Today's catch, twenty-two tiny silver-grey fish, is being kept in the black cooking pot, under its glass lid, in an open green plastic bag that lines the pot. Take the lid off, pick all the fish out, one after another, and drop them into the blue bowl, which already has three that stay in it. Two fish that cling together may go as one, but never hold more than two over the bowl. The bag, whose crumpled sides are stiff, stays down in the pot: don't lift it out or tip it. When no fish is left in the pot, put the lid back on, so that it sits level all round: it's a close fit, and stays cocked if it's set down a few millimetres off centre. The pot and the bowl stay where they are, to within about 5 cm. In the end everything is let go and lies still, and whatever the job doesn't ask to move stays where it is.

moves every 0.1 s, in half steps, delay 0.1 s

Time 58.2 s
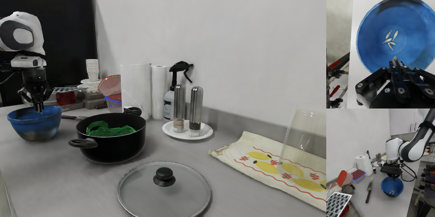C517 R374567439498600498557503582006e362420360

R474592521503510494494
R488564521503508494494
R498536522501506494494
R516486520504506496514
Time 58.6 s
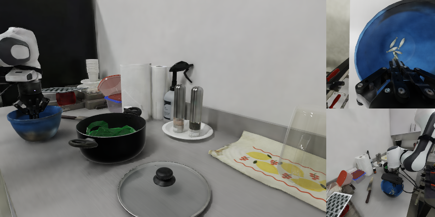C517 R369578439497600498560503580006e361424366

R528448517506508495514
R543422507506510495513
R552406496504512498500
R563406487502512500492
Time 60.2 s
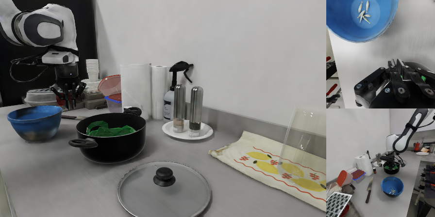C517 R413559435496600505574499567012e372418353

R602504499500508502500
R602508499500508502500
R602512499500508502500
R600522499500508504500
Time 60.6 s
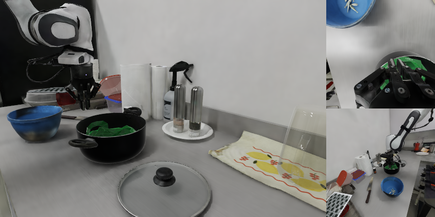C517 R426559433496600506577499564012e377420354

R599530499500508504500
R573526502
R563532503500504502500
R553534506500504502500
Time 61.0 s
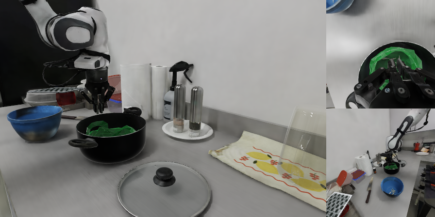C517 R438562431495600508580500560012e382424356

R551534506
R543528507
R539526506500502500500
R535522506
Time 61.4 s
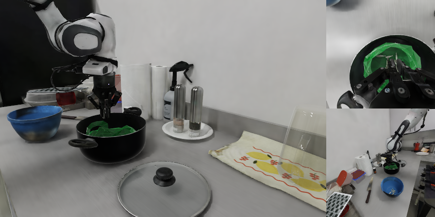C517 R444566431494599508581500559012e387428358

R531520507500502500500
R531518507
R529518505500502500500
R529516505
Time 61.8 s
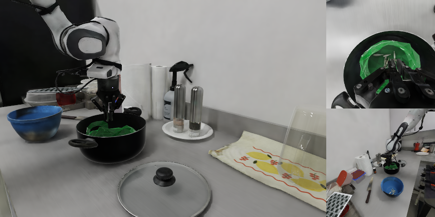C517 R447569431493599508582501558012e389430359

R527516505
R525514505500502500500
R519510506
R515508504
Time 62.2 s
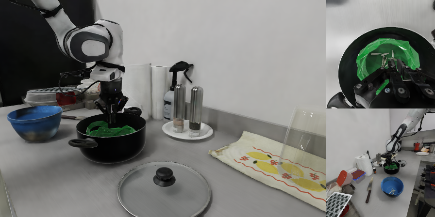C517 R449570431493599509582501557012e390432360

R513504505
R511504505
R511502505
R509502505
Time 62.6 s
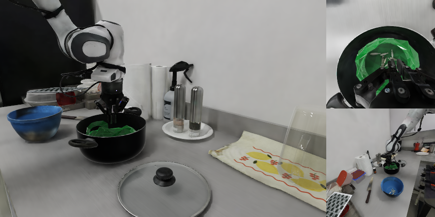C517 R450571431493599509583501556012e390432360

R508504503
R506504501
R504502500
hold
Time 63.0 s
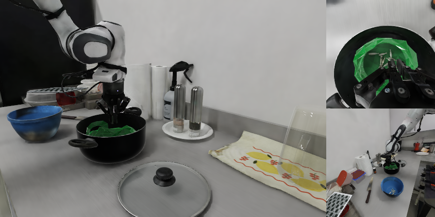C517 R451571431493599509582500557012e391433361

hold
hold
hold
hold
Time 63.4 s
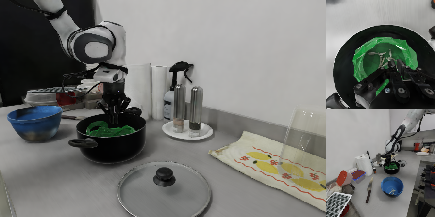C517 R451571431493599509582501557012e391433361

hold
hold
hold
hold
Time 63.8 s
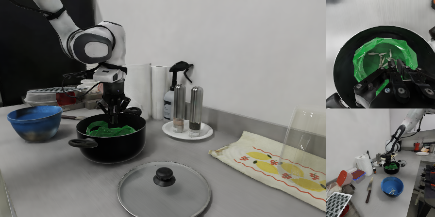C517 R451571432493599508582501557012e391434361

hold
R496522500
R494546503
R494570505500502498500
R497588508
R500594514
R502594518504504496500
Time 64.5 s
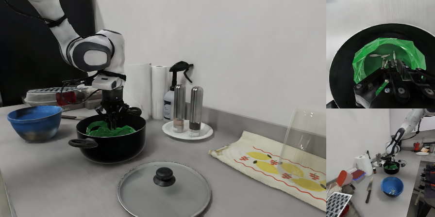C517 R449581430493600507583502556012e392438364

R506566519
R508540519
R508518519
R508504519
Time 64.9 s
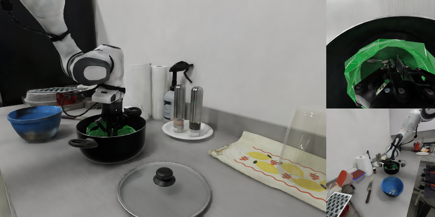C517 R449589430493600506583502556012e394443367

R506502517
R503504512
R499510506
R500514502
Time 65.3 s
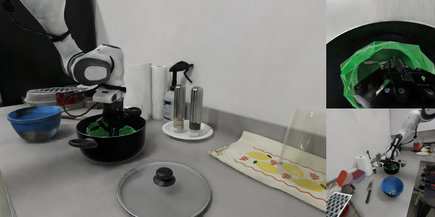C517 R450589433495600508583500556012e394444368

R500514500
R502514500
R502512500
R502512500
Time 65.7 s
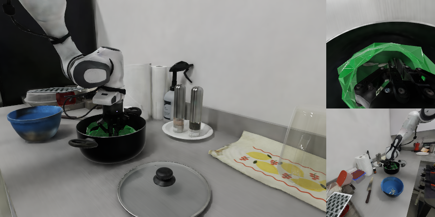C517 R450591433495600508583500556012e395445368

R502508498
R502506498
R502506498500500502488
R502506498500500502488
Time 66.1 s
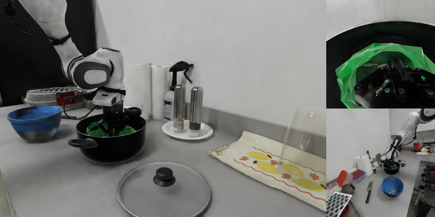C517 R450591433495600508583500556009e395445369

R502506498500500502491
R500506496500500502495
R499484494500500502495
R499462492498500502495
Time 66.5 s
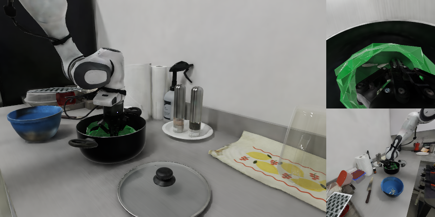C517 R450591433495599509583500555005e395445368

R494438485496500500495
R487416477
R474392461492500497495
R461376442487500495495
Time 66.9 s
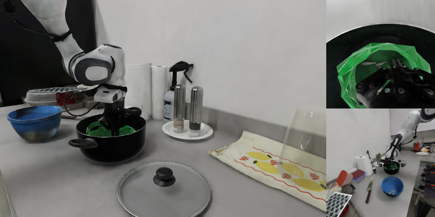C517 R451585434495599510584499555005e393441366

R452368427483500494495
R443366422481500494495
R443374424483500494495
R446386425485500494495
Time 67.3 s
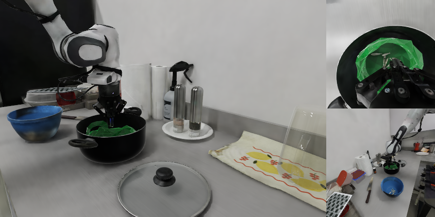C517 R448572429497600506583499556005e387431362

R457420438487502495495
R468448449492502497495
R478470460492502499495
R484482468494502499495
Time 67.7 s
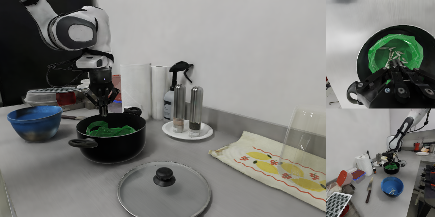C517 R443561424499600503583499556005e381423356

R487486471494502499495
R489484475494500499495
R488484481
R491484487
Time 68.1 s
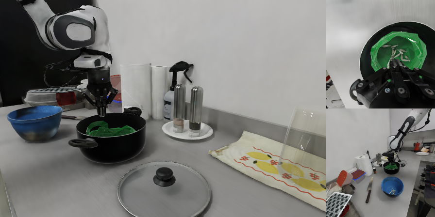C517 R442561422500600500583500555005e380422355

R493488493
R498494496
hold
R504504502
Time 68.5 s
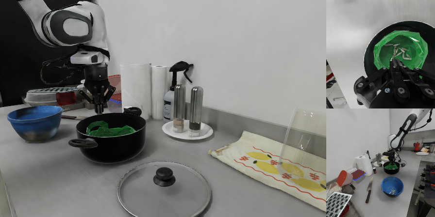C517 R441559420500600500583500555005e378421353

R504506504
R504506504
R504506504
R504506504
R504506504
R504506504
R504504504
R505504506
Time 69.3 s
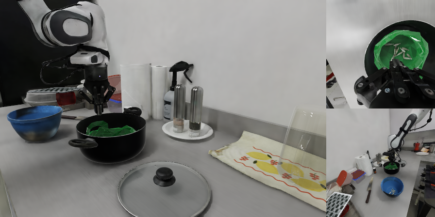C517 R441559420500600499583501555005e378421354

R505502506
R505500506
R502500504
hold
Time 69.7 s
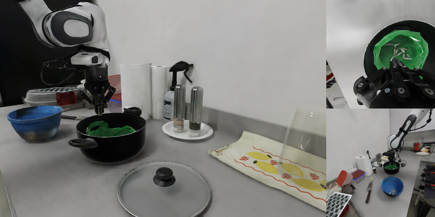C517 R442559421500600499583501555004e379421354

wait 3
R475500509500496500496
R451500515500492500496
R424500522500488500496
R406500524500486500496
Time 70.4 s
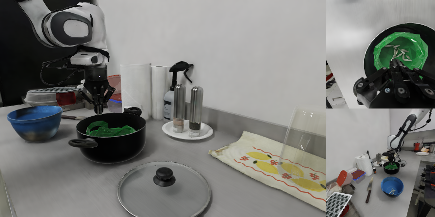C517 R438560423499600499581501558004e378421355

R396496523502486500496
R395492519502486498496
R397488515502486498496
R397486513502486498496
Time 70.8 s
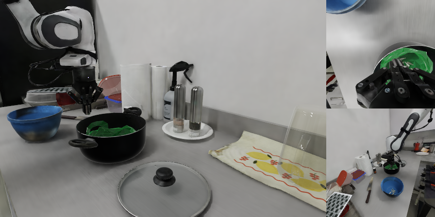C517 R424561428499600498576502565004e374420356

R397484513504486498496
R399486513504486498496
R399486513504486498496
R399486513504488498496
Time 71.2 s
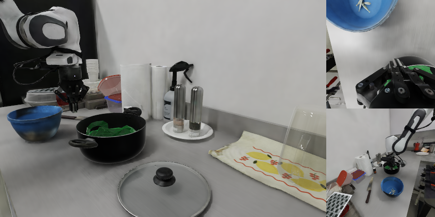C517 R411561432499600498570502571004e370419355

R401486513504488498496
R401488513502488500496
R401488513502486500496
R403490513502486498496
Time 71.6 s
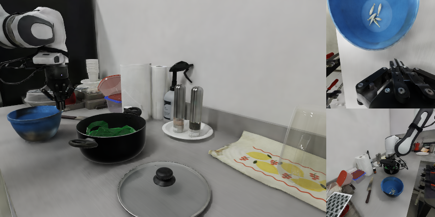C517 R397561436499600499565502576004e366418356

R405498512502486498496
R405506512502488498496
R411522510504488498496
R419540511504488500496
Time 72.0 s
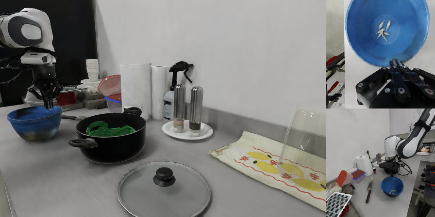C517 R383561440499600499558502581004e362418358

R432560507502486500496
R445576508502486500496
R456586507502486498496
R465590508502486498496
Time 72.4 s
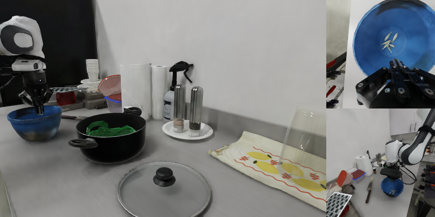C517 R374570441499600499552501586004e361421362

R475562509502490498496
R485534510
R501486508502494498533
R513448505502492498533
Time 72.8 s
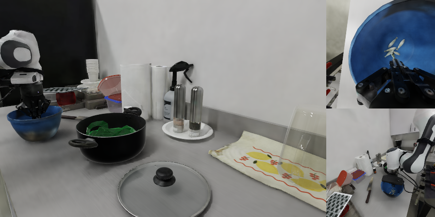C517 R371579441500600499548501588007e361425367

R528422497502490496529
R539406486500488496519
R556404476498486496510
R567410467498486496500
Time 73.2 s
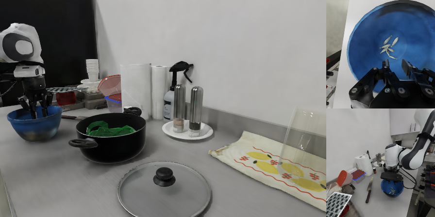C517 R376569443501600500544499590037e361422363

R576430460498486496500
R582446455495484494500
R583466453495484494500
R586478454496484496500
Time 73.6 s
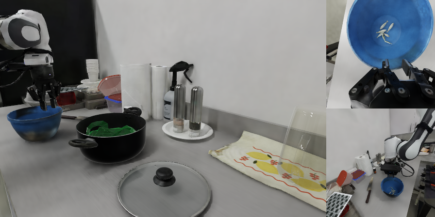C517 R388561441504600500539499592037e363418357

R586486456496484496500
R586490458498484496500
R586488462498484496500
R585488469498484496500
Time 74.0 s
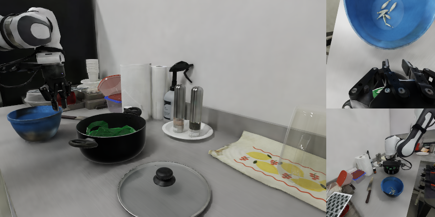C517 R402561436506600499533499594037e367418356

R588488472500484496500
R588490476500484496500
R590492478500484496500
R592496480498484496500
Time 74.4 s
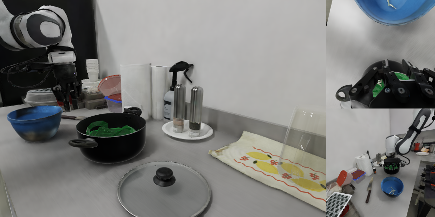C517 R415559432508600499527499596037e371418354

R592500480497484494500
R593502482497484494500
R593504482498484496500
R593504484500484496500
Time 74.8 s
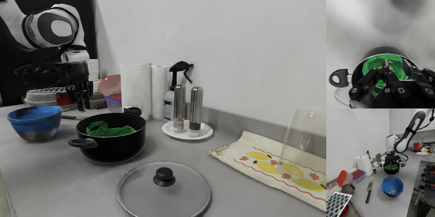C517 R427559429510600498521499598037e374419354

R593508484500484496500
R593512484500484496500
R591522486499484494500
R589532488499484494500
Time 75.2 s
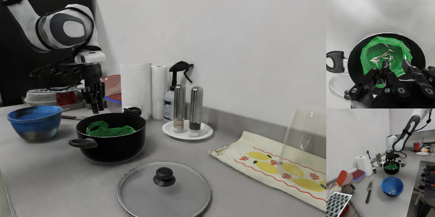C517 R442560426512599498514500599037e379422355

R564528495500486496500
R554534498500488496500
R548534499500488496500
R546532499500488496500
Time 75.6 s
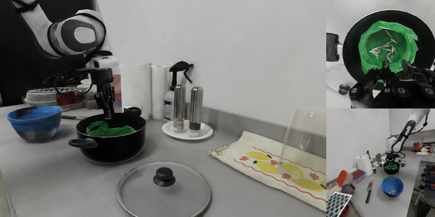C517 R451564424513599498510500600037e384425357

R538526500500490496500
R534524500502492496500
R530520501502492498500
R526518499502492498500
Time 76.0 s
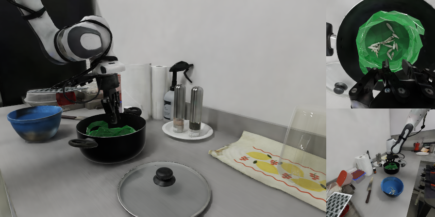C517 R456568423514599498507501600037e387428358

R524516499500492498500
R522514500502494498500
R520514502502494498500
R520514502502494498500
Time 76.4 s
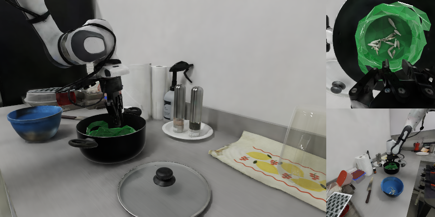C517 R459570423514599498505501600037e389430359

R516512500502494498500
R512508503502494498500
R508504503
R504502504
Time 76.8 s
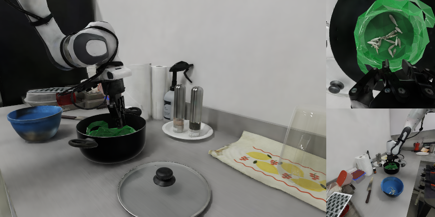C517 R460571422515599499504501600037e390431360

R504500504
R502502504
R502502502
hold
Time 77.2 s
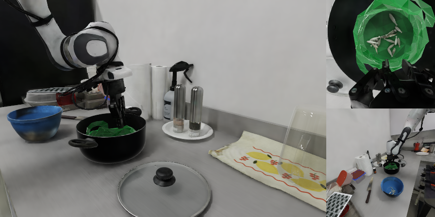C517 R461571423515599499503500600037e390431360

hold
hold
hold
hold
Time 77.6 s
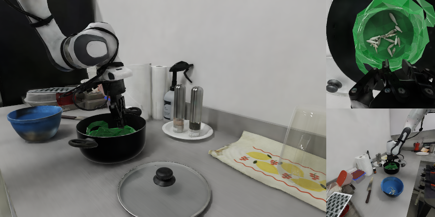C517 R461571423516599500502500600037e391432360

hold
R500522500498494502500
R504546500499488506500
R508568501499482508500
R513584505501480510500
R515590506501486508500
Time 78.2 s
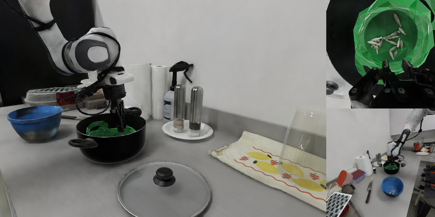C517 R461578422513599499494501600037e394436361

R515590510503492506500
R509564513
R506538515
R502514516
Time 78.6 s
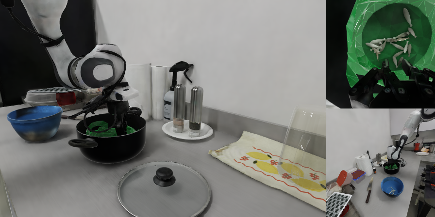C517 R463589421511599500491501600037e399442363

R502500514
R501496510
R499498506
R496504504
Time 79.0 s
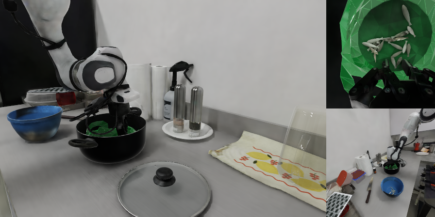C517 R464589423511599501490500600037e399444363

R496508502
R496512500
R498514500
R498514500
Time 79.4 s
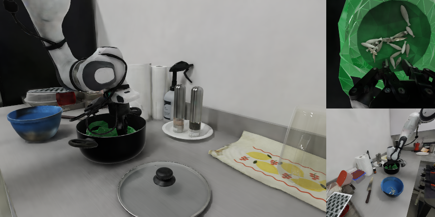C517 R463590423511599501490500600037e400444364

R500514500
R500512502
R500510502
R500506502500500500464
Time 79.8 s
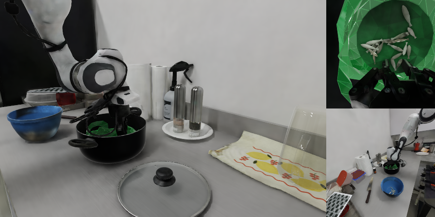C517 R463591423511599501490500600037e400445364

R500504502500500500464
R498506500500502500467
R498508498500502502478
R498508496498502502486
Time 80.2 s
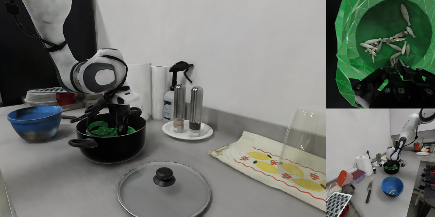C517 R463591423511599501491500600014e400445364

R498506496498500500486
R496482496498500500486
R494458497
R494424501498500504490
R494392503497500508490
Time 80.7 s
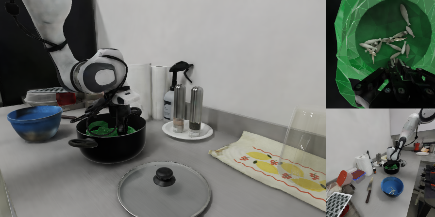C517 R463590424510599501491500600013e399443363

R494356505497500512490
R497336506498500514490
R498338504498500516490
R496350500498500514490
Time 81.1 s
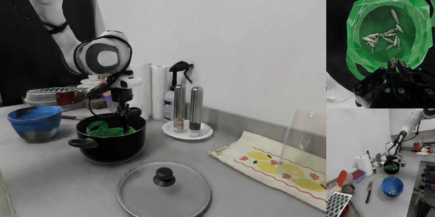C517 R464572426504600500491500600013e397437359

R494396497499500510490
R491438493499500506490
R489470491
R489486491
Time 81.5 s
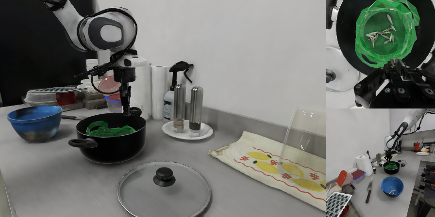C517 R465561427501600500491500600013e395431355

R491488493
R493486493
R493486493
R495486494
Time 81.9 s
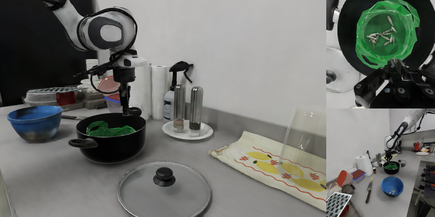C517 R464561426500600500491500600013e395431354

R497486494
R498490496
R496494496
R496500496
